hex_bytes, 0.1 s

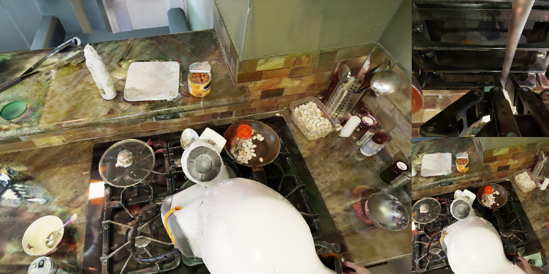R -38 705 418, -10 84 53, -98 1 -20, 13. Camera 814, 0 81 59, 100 0 0

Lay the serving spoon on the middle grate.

82A8008388128017FAFF4
